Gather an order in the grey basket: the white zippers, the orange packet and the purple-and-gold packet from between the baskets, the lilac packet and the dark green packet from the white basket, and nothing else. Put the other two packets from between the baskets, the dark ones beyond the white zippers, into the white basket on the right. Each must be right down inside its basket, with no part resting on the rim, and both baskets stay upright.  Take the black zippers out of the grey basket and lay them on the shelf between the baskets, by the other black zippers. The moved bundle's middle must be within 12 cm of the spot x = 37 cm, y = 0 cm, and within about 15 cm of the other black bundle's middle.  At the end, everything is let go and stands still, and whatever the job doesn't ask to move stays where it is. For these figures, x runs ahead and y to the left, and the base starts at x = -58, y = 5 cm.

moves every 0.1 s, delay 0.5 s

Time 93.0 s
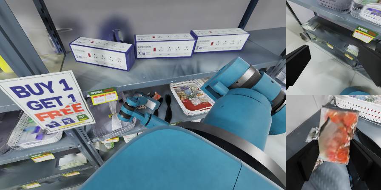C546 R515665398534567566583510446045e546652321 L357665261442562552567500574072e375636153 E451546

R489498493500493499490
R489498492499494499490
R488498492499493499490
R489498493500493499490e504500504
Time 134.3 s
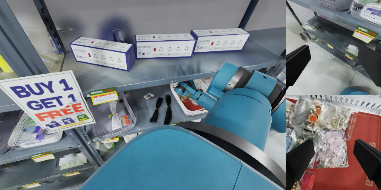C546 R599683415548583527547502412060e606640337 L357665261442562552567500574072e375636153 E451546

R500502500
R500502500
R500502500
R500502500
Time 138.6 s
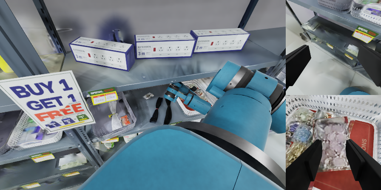C546 R585670415560568542556502417035e597642341 L357665261442562552567500575072e375636153 E451546

hold
R495497500501498499490
R489494500501497498490
R487494499501497498490
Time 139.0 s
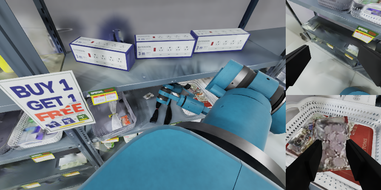C546 R578666415560565547561502420035e592643344 L357665261442562552567500575072e375636153 E451546

R487494499501497498490
R487495499501496498490
R486495500502496499490
R486495499501496499490
R486496499501497499490
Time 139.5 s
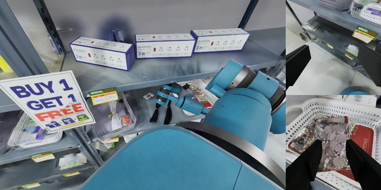C546 R574664414560563550563501422035e591643345 L357665261442562552567500575072e375636153 E451546

R486497499501496499490
R486497499501496499490
R486497499501496499490
R486498499501496499490
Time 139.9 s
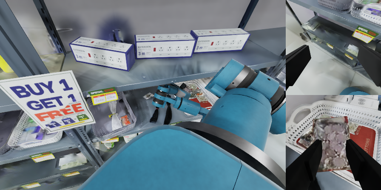C546 R569662414559560554567501426035e588643346 L357665261442562552567500575072e375636153 E451546

R486499499500496499490
R486499499500495499490
R486499499501495499490
R486499498501496500490
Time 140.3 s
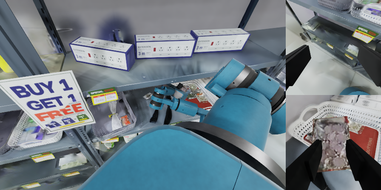C546 R563661414556559558571501430035e585644346 L357665261442562552567500575072e375636153 E451546

R486500498500496500490
R486501499500495500490
R486501499500495500490
R487501499500496499490
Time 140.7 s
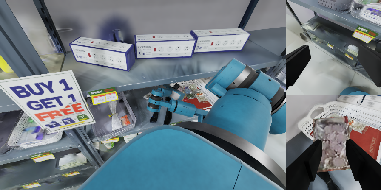C546 R557660413553557562576501435035e583644346 L357665261442562552567500575072e375636153 E451546

R486501499500496499490
R486501498500495500490
R486502498500495500490e495503494
R487502498500496500490e494503495
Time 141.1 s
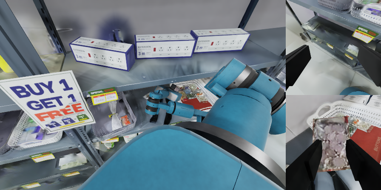C546 R551661413549557566580501440035e581644346 L357665261442562552567500575072e375636153 E451546

R486502498499496500490
R486501499500495500490
R485501499500495500490
R487502498500496500490
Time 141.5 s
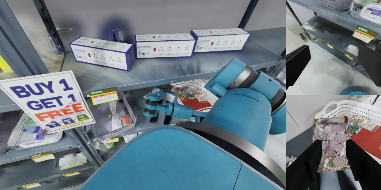C546 R545661412545557569584501445035e579645346 L357665261442562552567500575072e375636153 E451546

R487501498500496500490
R486501498500495500490
R485501498500495500490
R486501498500495500490
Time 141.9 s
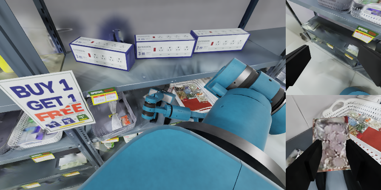C546 R540662412541557572587501450035e578645345 L357665261442562552567500575072e375636153 E451546

R486501498500495500490
R486501498500496500490
R486501498500496500490
R486500498499495500490
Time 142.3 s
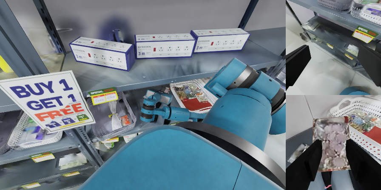C546 R534663411535557574590501457035e576646345 L357665261442562552567500575072e375636153 E451546

R486500498499495500490
R486500498500496500490
R486501497500496500490
R487501498500496500490
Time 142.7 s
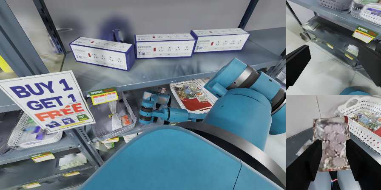C546 R528663410530557577593501463035e574646345 L357665261442562552567500575072e375636153 E451546

R487500498500496500490
R486500497500496500490
R486500498500495500490
R486500498500495500490
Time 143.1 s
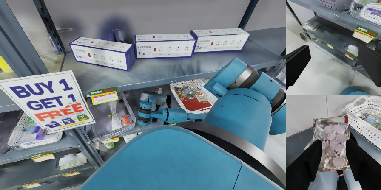C546 R523663409526557578595501468035e573646345 L357665261442562552567500575072e375636153 E451546

R486500497500496500490e494502495
R486500498500496500490e493502495
R486500497500496500490
R487499497500496500490
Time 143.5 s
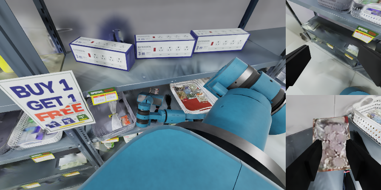C546 R517664409521557579597501474035e571646345 L357665261442562552567500575072e375636153 E451546

R486499497500496500490
R486500498500496500490
R486500498499495500490
R486499497499496500490
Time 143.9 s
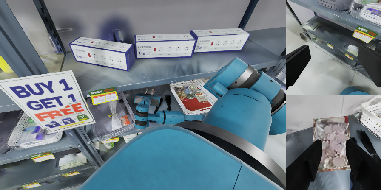C546 R510664408515557581598501481035e568647344 L357665261442562552567500575072e375636153 E451546

R486499497500496500490
R485499497500495500490
R486499497500496500490
R487499497500496500490
